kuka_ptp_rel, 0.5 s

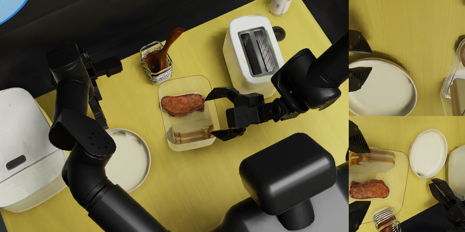R joints 36 -150 -23 -150 -95 1 -26, 331 -25 170, 40 49 -77, 91 -26 31, 86. L joints 81 157 46 -51 40 14 -87, 483 252 66, -42 4 -91, -90 8 42, 26. Camera 27 241 1360, 28 -14 -95, -45 -89 0

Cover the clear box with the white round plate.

R: PTP_REL {A1 -7.84, A2 5.20, A3 5.30, A4 -2.99, A5 2.34, A6 2.14, A7 4.66}
R: GRIP(107.5)
L: GRIP(26.2)
